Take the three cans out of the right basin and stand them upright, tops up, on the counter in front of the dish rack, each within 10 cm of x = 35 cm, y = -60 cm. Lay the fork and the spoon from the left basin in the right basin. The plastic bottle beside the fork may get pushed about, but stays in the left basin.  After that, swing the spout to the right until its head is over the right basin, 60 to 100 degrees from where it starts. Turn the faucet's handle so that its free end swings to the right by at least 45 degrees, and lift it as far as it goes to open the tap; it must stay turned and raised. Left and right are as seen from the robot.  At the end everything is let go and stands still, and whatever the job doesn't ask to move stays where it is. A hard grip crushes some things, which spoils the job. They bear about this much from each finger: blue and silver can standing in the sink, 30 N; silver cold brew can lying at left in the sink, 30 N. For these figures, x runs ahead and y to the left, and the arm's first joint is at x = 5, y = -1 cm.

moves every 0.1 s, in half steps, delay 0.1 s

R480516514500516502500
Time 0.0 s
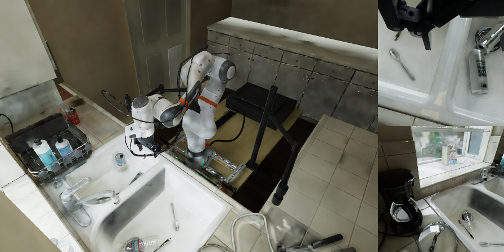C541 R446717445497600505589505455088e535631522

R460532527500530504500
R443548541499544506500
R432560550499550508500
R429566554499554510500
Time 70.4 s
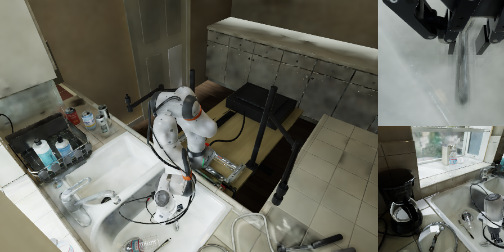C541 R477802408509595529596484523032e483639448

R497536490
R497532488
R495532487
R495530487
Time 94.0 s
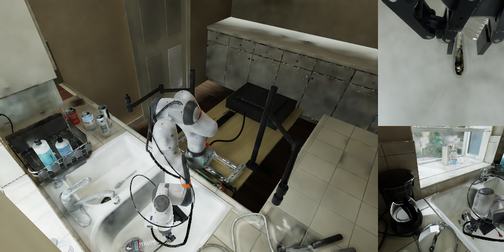C541 R470798373499600500567501426035e483643443

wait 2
R500506498
R500512498
R500516498500502500500
R500522496
R498528496
R499530494
R499534490498504500500
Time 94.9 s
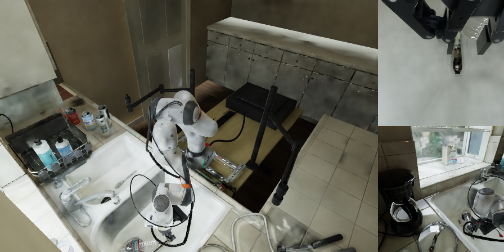C541 R469799374499600501567501425035e483643443

R499536488
R500534486
R500534486500504500496
R498536484
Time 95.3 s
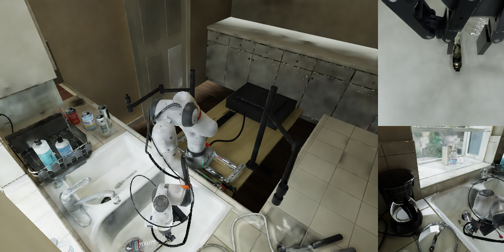C541 R469801375500600500566500425035e482645441

R498534482
R496536479
R497538477498504502500
R497534477
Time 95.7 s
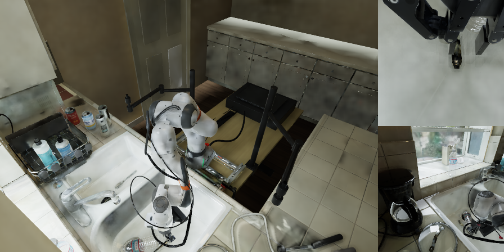C541 R469804375500600501565500424031e482646440

R499536478
R498536480
R498532480
R498532480
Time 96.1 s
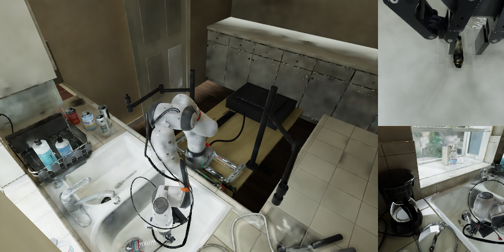C541 R469806375500600500565500424031e481648439

R498530480
R498530482
R498528482
R498528482
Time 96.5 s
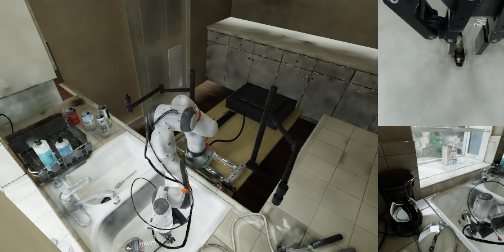C541 R469807375501600500565500424031e481649438

R496528481
R496528481
R498528482
R498528482
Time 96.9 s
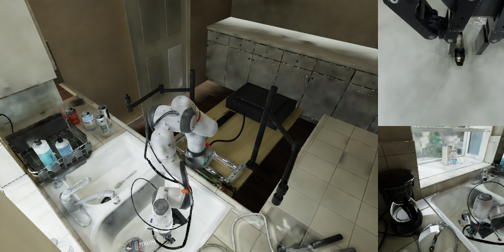C541 R469808375501600500565500424031e481650437

R498528482
R498530482
R498530482
R498530482
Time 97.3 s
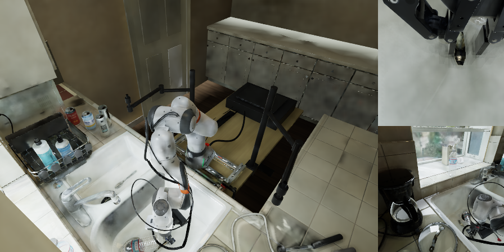C541 R469810375501600500565500424031e480650437

R498530482
R498528482
R498528482
R498528484
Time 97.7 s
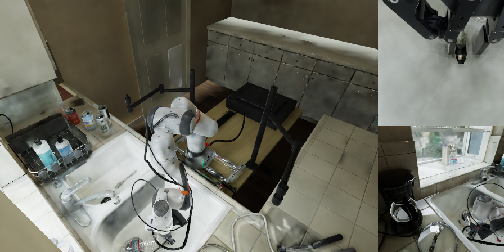C541 R469811375501600500565500424031e480651436

R498528484
R500500500500500500500
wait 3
R500500500500500500469
R500500500500500500469
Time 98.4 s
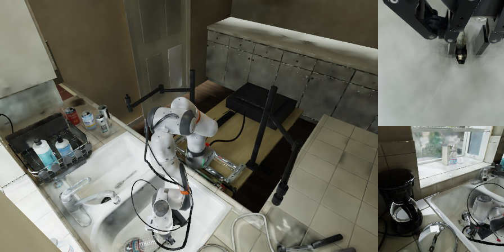C541 R469811375500600500565500424030e480651436

R502500500500500500471
R502500500500500500482
R502500500500500500485
R502500500500500500485
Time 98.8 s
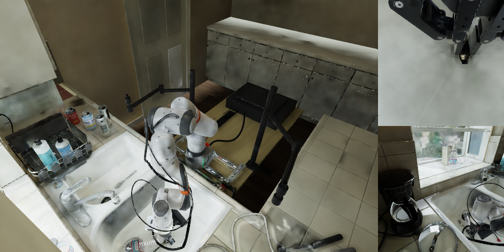C541 R469811375500600500565500424015e480651436

R502500500500500500485
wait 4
R500476500
R500452500
R498412504
R497378510
R496354518
R497342522
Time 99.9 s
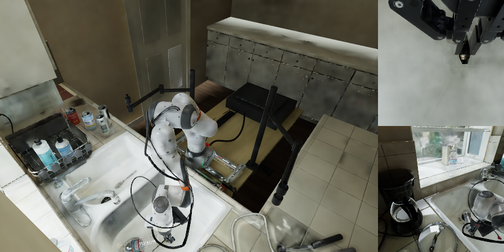C541 R469801373500600499565499424015e482645442

R499340526
R503342529
R505344527
R505344525
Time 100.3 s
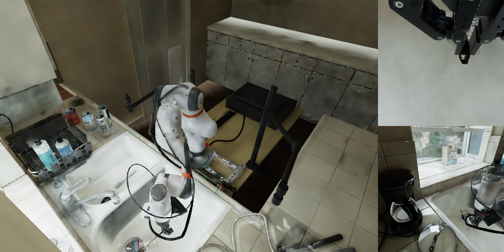C541 R468779375499600499564500423015e489633456

R508388519
R509432513
R511472509
R512494503501498492490
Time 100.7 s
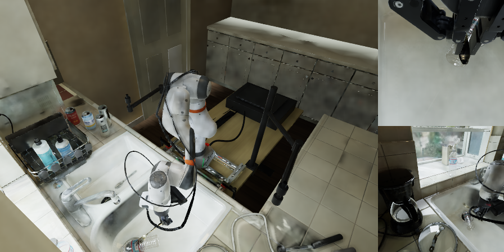C541 R467762378497600500564502423015e497626467

R510502499501498492490
R509498493501498492490
R505498491
R503496490
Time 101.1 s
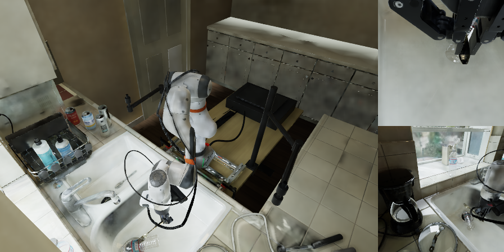C541 R469763379499600500565501424015e498626468

R501496490
R499496490
R499500492
R498502496
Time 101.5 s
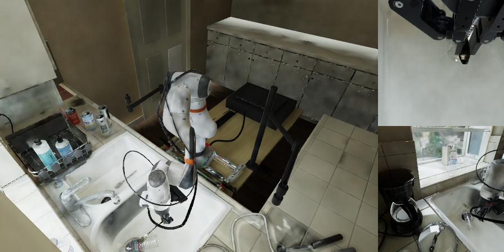C541 R469762378501600500565500424015e498626468

R498504498
R498504500
R498504500
hold
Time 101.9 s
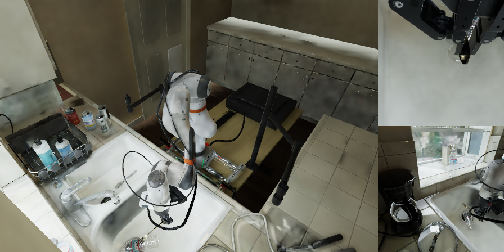C541 R469762378501600500565500424015e497626467

hold
hold
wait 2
R474474531498498502490
R448448562498494502490
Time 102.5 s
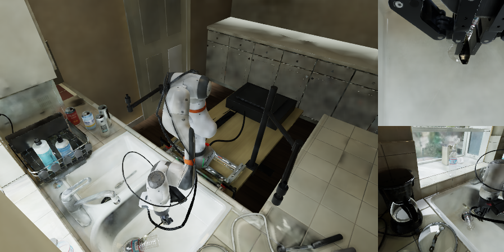C541 R469762378501600501565500424015e497626468

R426424594498492502490
R416408617498490502490
R427412618498492504490
R443424610498492504490
